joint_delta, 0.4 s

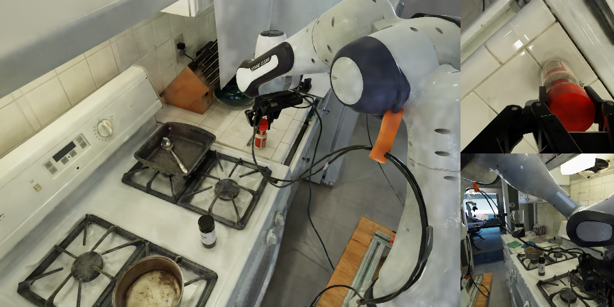R joints -22 26 -10 -107 6 133 -6, 548 -330 93, 0 0 -100, 47 88 0, 44. Camera 155 390 777, 42 -57 -71, -80 -60 0

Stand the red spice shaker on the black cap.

R500499500504499495500460
